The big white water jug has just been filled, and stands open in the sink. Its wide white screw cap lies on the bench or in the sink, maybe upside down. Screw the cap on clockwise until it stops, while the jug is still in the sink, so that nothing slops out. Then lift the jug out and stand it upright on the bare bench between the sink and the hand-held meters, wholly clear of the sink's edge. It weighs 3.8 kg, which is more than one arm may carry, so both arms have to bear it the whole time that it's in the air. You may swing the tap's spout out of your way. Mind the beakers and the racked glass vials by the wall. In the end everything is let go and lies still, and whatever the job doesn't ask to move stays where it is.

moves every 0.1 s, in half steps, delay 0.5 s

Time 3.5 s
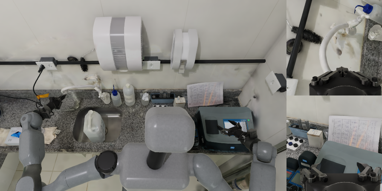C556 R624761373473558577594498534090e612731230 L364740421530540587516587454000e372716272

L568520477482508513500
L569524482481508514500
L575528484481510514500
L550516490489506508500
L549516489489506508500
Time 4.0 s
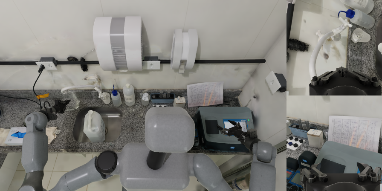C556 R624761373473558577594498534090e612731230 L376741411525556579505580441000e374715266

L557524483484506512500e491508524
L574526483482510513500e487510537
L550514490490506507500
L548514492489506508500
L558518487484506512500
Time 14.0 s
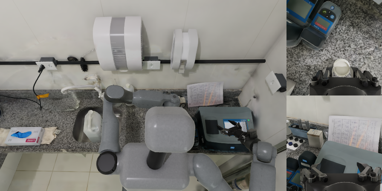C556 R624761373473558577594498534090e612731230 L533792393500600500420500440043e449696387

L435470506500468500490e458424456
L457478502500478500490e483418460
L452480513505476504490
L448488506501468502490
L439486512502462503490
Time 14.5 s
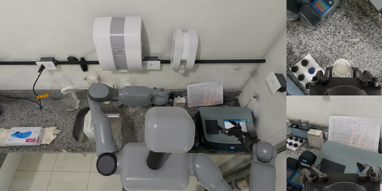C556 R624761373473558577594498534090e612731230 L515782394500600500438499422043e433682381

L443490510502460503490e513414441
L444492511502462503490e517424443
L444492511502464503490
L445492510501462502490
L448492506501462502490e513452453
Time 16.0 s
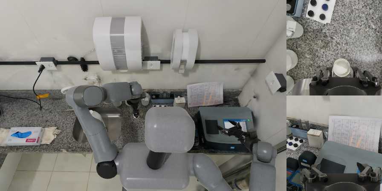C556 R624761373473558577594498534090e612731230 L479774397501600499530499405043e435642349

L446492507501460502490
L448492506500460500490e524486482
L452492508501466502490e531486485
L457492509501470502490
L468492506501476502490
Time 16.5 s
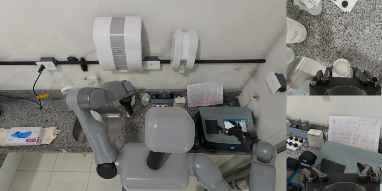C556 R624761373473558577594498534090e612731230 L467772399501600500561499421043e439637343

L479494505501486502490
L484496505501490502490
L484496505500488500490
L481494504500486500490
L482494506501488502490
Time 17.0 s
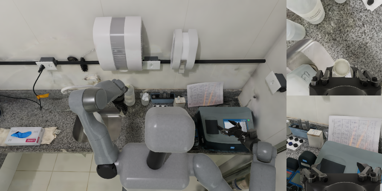C556 R624761373473558577594498534090e612731230 L456771399501600499581499442043e443635340

L484494505501488502490
L484494505501488502490
L486496505500492500490
L492496503
L497498502
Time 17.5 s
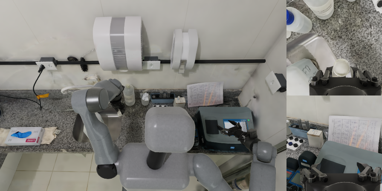C556 R624761373473558577594498534090e612731230 L453771400501600499587499450043e445634339

hold
hold
R498500504e504498502
R496502515501496494500e515492511
R490504534500492490500e533482521
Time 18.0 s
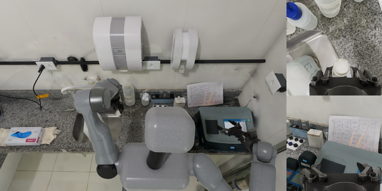C556 R624761373473558577594498534090e613731230 L451770400501600499589499455043e447634339

R481506551502486486500e550472535
R467508569503482483500e564464550
R454512583503478480500e573458566
R433516594506472481500e582454584
R411520602507470482500e582454601
R388528605508468484500e579456618
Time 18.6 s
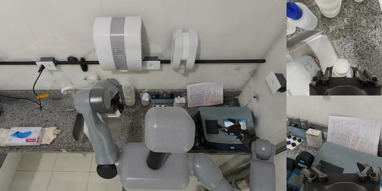C556 R623761379473558577592492538090e618728235 L450770401501600499589499455043e447634339

R360530603511464487500e575462636
R332536596512462493500e566470650
R306540583513460501500e555482663
R284544564512460506500e540494672
R268544542513462511500e524508678
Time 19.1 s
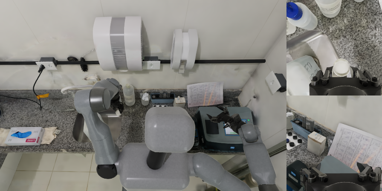C556 R608764403468557576580473554090e635719255 L450770401501600499589499455043e447634339

R256542516510462517500e506522677
R248538489506464525500e489536674
R253528468504468529500e472548667
R263520448501472532500e458558655
R277510430498474534500e444566640
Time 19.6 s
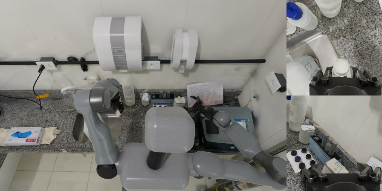C556 R563771424446545571561464570090e646715292 L450770401501600499589499455043e447634339

R294502418496476535500e435570625
R317496413493482535500e429570607
R342492413489484533500e428568590
R364486416489486528500e431562571
R390484427489490525500e435556557
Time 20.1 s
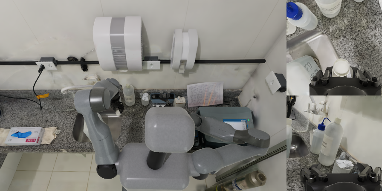C556 R507774418422524557552474582090e640726329 L450770401501600499589499455043e447634339

R415484438491492522500e445546543
R437490452492494516500e459534528
R464494472494496509500e475522516
R483500487e489510505
R496502498
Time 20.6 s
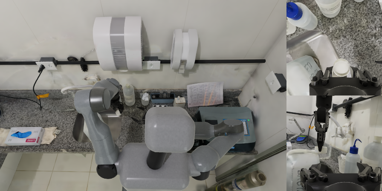C556 R472771400412504548547493588090e626740349 L450770401501600499589499455043e447634339

hold
hold
hold
R480500510500500500470
R461500521500500500470
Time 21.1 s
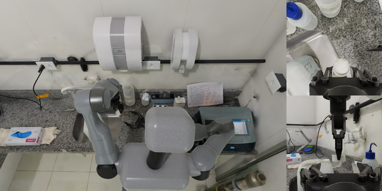C556 R464769394411500545545500589090e619746355 L450770401501600499589499455043e447634339

R450496527502500499477
R450494527502500499493
R449494525
R452496526
R467496516
R485496506501500502460
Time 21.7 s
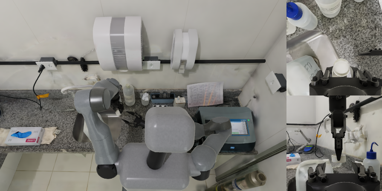C556 R458770397411500545545500589061e614747358 L450770401501600499589499455043e447634339

R497500500500500500460
R501500502500500500460
R500500500500500500460
R500500500500500500460
R500500500500500500460
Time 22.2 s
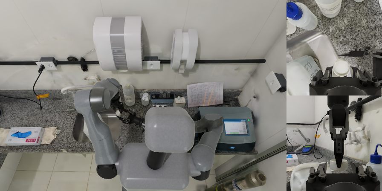C556 R450769402411500545545500589050e606749364 L450770401501600499589499455043e447634339

L500500500501500502519
L500500500501500502519
L500500500500500500517
L502500499500500500506
hold
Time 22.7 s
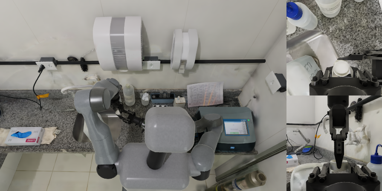C556 R450769402411500545545500589043e606749364 L450770400501600499589499455043e447634339

hold
hold
L500484500
L500472500
L497470502
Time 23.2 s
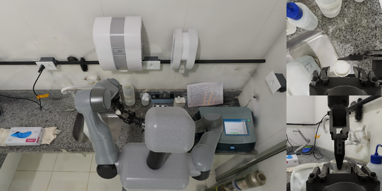C556 R450769402411500545545500589043e606749364 L450770401500600499589500455061e449634339

L495482504
L497484502
L498484501
L498484504
L495486504
L497488502
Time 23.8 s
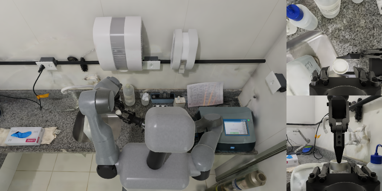C556 R450769402411500545545500589043e606749364 L451766400500600499589500455061e453632336

L497488502
L498488501
L497488502
R500500500541500478490 L498492501
R500500500581500458490 L498496501
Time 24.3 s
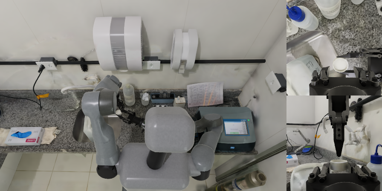C556 R450769402411500545545500589043e606749364 L451763400500600500589499455061e455631334

R499496498594498453490
R498498497594498453490
R498500501595500450490
R497498500595498450490
R496496498596498452490
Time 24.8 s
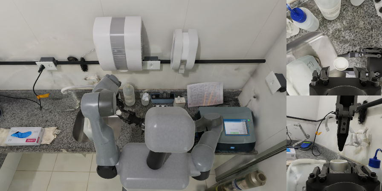C556 R450769402411500546543468584043e605745366 L451761400501600500589499454061e455631333

R496498498596498452490
R495500494595498450490
R494498495597498449490
R492498493597496449490
R500500503596500452490
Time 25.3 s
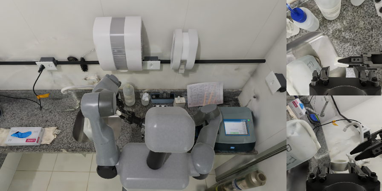C556 R450769403411500546512404524043e599732374 L450761400501600500589499454061e455631333

R511500515607504449490e538548477
R511496519619506442490e504494499
R511492519631506438490e477452517
R508486514635504438490e462434523
R502482506597500456490e469448518
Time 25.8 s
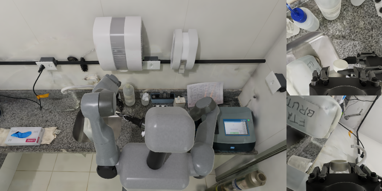C556 R448770400410501543475418449043e594722378 L450761400501600500589499454061e455631333

R500480503555500480490e480468510
R499490498515500497490
R499504496
R499502498
hold
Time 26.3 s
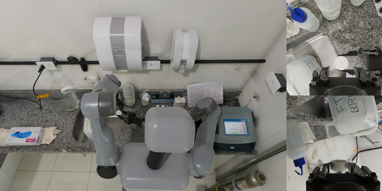C556 R450771402411502546454494411043e594721378 L450761400501600500589499454061e455631333

hold
hold
hold
L500514500500500500500
L500526500
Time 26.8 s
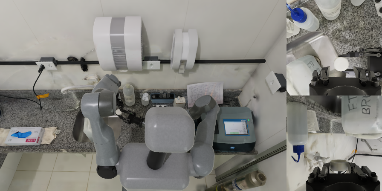C556 R450770402411500546454501411042e592718379 L450761400501600500589499454061e454631333

L499532496e463508520
L500522493e461506511
L505518494
L505518496
L502522496
L502520496e471508511
L502520496e465508510
L505518494
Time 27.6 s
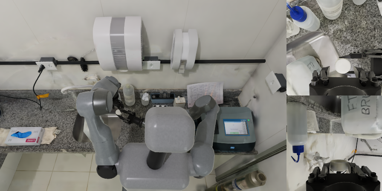C556 R450770402411500546454501411042e592718379 L450765401500600501589500455061e450632335

L505514494499500498460
L504508495499500498460
L502506496499500498460
L499504498498500501461
L499504498498500501461
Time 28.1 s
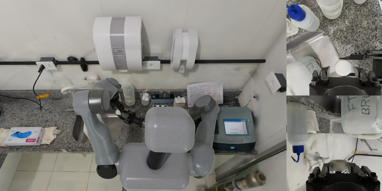C556 R450770402411500546454501411042e592718379 L450769401500600501589500455061e447633337

L500504497498500501461
hold
hold
hold
hold
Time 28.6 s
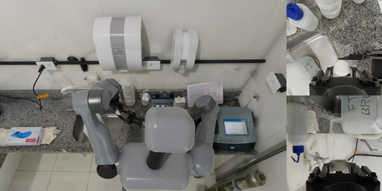C556 R450770402411500546454501411042e592718379 L450769401501600500589499455040e446633338

R500498500500500500523
R500498500500500500523
R501498502500500500520
R500500500500500500507
hold
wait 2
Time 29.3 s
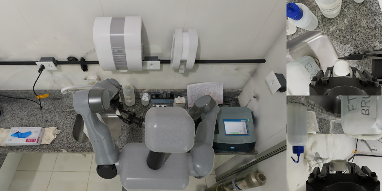C556 R450770402411500546454501411057e592718379 L450770400500600500589500455040e447634338

L475492513
L447486526
Re527534485 L429490528502502499490
Re536546481 L427500519
R506500505 L441504511502502499490
L440508507500504500490
Re526538481 L435512503500506500490e488508511
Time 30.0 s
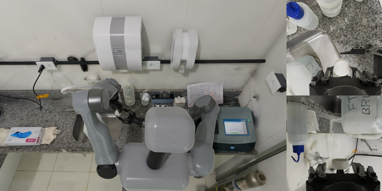C556 R450770402411500546454501411064e593719379 L445769402501600500589499454040e444634339

Re531548477 L427516502500506500490e489508513
R504502505 L448510501
R501502502 L451510501500502500490
Re518530484 L440512502502506499490
Re521536482 L423516500500506500490e475514511
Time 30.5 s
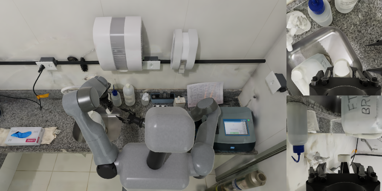C556 R449770402411500545455501411064e596724377 L429770405501600500586499450040e435636340

R502502503 L450510500e495508514
L450510500500502500490
L438512501500506500490
Re515524487 L426514500500504500490
Re515526484 L450510502
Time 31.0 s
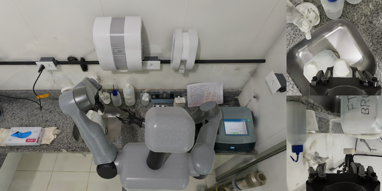C556 R450770402411500546454500411064e599730375 L414773404501600500583499445040e430639342

L458508504500502500490
L461508501500506500490
L461508501
L470506500
Re510516490 L476504501500502500490
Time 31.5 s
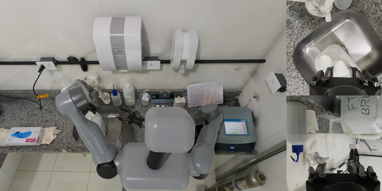C556 R450770402411500546454501411064e601733373 L400775404501600500582499442040e425642344

Re510516490 L478504501
L483504500
L486504501
L488502501
L488502501500502500490
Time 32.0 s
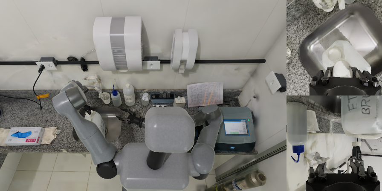C556 R449770402411500546454501411064e602735372 L393777404501600500579499439040e421644345

L487504499
L487504499
Re507510492 L493502500
Re507510492
hold
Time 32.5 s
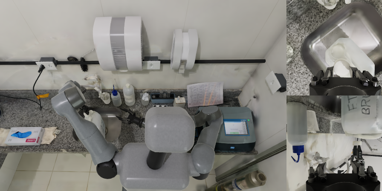C556 R450770402411500546454501411064e603737371 L390777404501600500579499439040e420645345

hold
hold
L510504517500492500490
L518506531500486500490
L522504536501486502490
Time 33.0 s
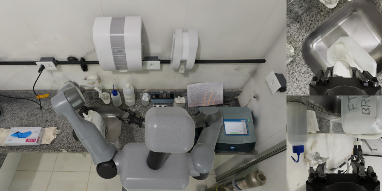C556 R450770402411500546454501411064e603738370 L388778404501600500579499438040e420646346

L512502523501492502490
L510506517500494500490
L509508516500492500490e522508523
L510508517500494500490e526506525
L504506512501496502490
L499510506
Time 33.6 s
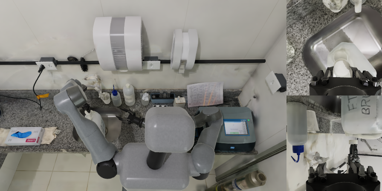C556 R450770402411500546454501411064e603738370 L392779409501600500584500446040e421647349

L498512501
L502516499e512508516
L503514500e515506517
L500508500
L500502503
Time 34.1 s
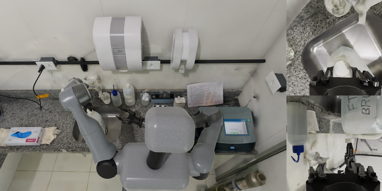C556 R450770402411500546454501411064e603738370 L393781413501600501586500450040e424649353

hold
hold
hold
hold
L501502502
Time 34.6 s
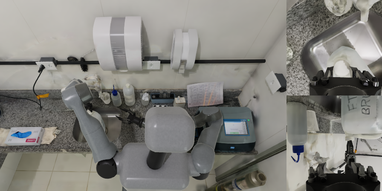C556 R450770402411500546454501411064e603738370 L393783412501600500587499450040e425650355

L501504502
L500504503500522500490
L500506503500546500490
L501506502501554502490
L500504500501552502490e483500490
L500502500500552500490e479500488
L500500503500552500490
L500500503501554502490
L500502500501552502490
L500502500501552502490e485498489
L498504501500552500490e482500489
